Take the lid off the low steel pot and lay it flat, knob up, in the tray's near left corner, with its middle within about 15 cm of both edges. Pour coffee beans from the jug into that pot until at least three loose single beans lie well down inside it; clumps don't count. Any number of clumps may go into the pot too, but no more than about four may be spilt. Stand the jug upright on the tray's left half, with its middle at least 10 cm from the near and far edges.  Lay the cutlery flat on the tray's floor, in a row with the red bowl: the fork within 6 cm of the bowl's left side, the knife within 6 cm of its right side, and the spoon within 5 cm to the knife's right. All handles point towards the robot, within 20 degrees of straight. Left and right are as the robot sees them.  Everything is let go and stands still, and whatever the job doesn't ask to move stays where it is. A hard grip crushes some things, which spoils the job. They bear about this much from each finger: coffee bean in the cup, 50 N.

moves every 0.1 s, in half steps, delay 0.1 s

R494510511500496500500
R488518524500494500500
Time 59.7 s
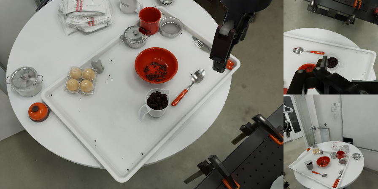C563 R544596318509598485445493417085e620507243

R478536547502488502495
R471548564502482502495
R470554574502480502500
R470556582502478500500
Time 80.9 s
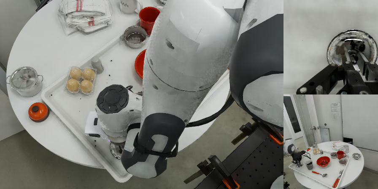C563 R488703305499600499566500425015e541541291

R507498495
R507498495
R507498495
R507498495500498498514
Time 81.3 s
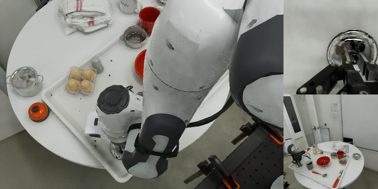C563 R488703305499600499566500425015e541541291

R507498495500498498509
R508498497500498498509
R504496501
R503496504
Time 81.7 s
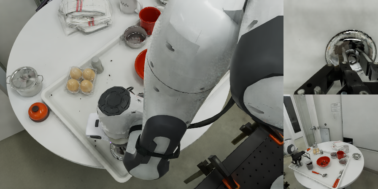C563 R489703304499600499567500426023e541541291

R501496504
R501496504
R501496504
R501496504
R500496502
R500496502
R500480500
R500466500
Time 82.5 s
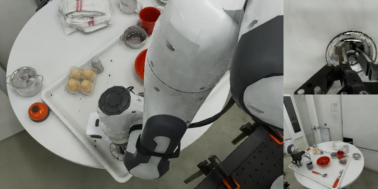C563 R489703304499600499567500426023e542540290

R505434505507500493500
R508408511510500488500
R514402520521500478506
R518404523527502471506
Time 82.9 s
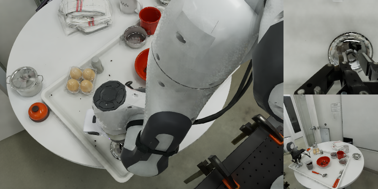C563 R490696307504600502567499426024e544535287

R521426527533502466509
R519448527534502464500
R514470534534502464508
R511484541536502463500
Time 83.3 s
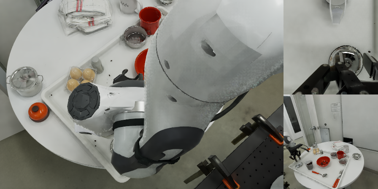C563 R494683311521596517567499426034e547528276

R508494543536502463507
R504504544537500465500
R499514541535500466506
R494522538531500470500
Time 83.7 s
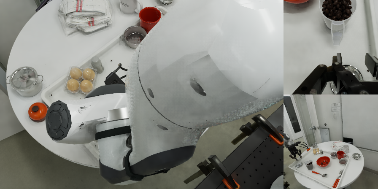C563 R499678316539586533567498426042e544530270

R489524528523500478500
R486526525519500482500
R488522522517500483500
R489520518516500485500
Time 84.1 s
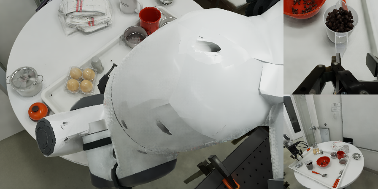C563 R501679320549576542566499425045e539535267

R489520516516498485505
R491522516518498485505
R490522512516498485500
R488522510512500488500
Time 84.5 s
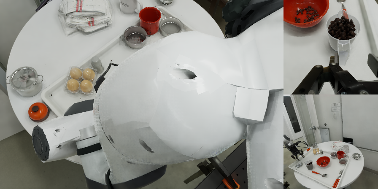C563 R502678323554569547566499425050e536539265

R485524505509500492500
R484522503506500497500
R484522501
R486520498
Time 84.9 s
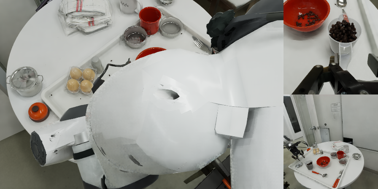C563 R502679324557566550566499425050e534542264

R486520498
R487518496
R491516497
R495510497
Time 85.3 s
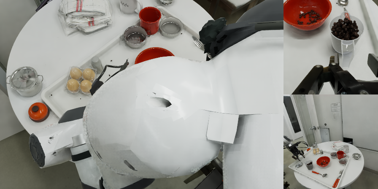C563 R501680324557565550567500425050e533543264

R500504498
hold
R502496498
R502496498
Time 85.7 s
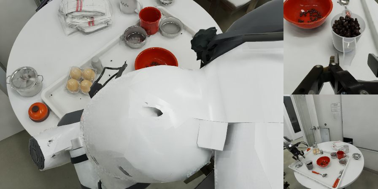C563 R500681324557564551567500426050e532545263

R504496497
R504496497
R504496497
R503496495
R503496495
R503496495
R504496497
R504498497
R504500497
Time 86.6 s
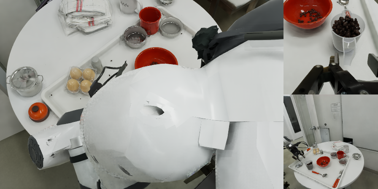C563 R500681324557565551566500425050e532545264

R506500499
R504500499
hold
hold
